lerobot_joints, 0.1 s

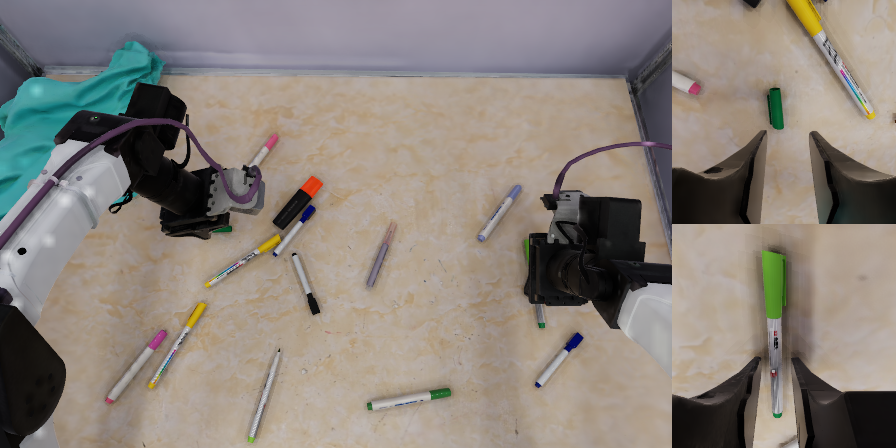R joints -4 98 55 -23 -2 -5, 342 -327 17, 38 1 -92, 2 -100 -1, 26. L joints -10 127 107 -66 24 79, 427 186 63, -2 -42 -91, -100 1 2, 32. Camera 163 -17 747, 36 1 -93, 1 -100 -1
{"right_j1.pos": -4.2, "right_j2.pos": 98.0, "right_j3.pos": 54.9, "right_j4.pos": -23.4, "right_j5.pos": -1.7, "right_j6.pos": -4.9, "right_grip.pos": 30, "left_j1.pos": -10.3, "left_j2.pos": 126.7, "left_j3.pos": 107.4, "left_j4.pos": -66.3, "left_j5.pos": 24.3, "left_j6.pos": 78.8, "left_grip.pos": 36}

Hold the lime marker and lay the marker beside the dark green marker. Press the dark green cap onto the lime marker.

{"right_j1.pos": -2.8, "right_j2.pos": 94.0, "right_j3.pos": 58.5, "right_j4.pos": -30.2, "right_j5.pos": -0.6, "right_j6.pos": -2.6, "right_grip.pos": 30, "left_j1.pos": -10.3, "left_j2.pos": 126.3, "left_j3.pos": 107.1, "left_j4.pos": -66.0, "left_j5.pos": 24.2, "left_j6.pos": 78.7, "left_grip.pos": 37}
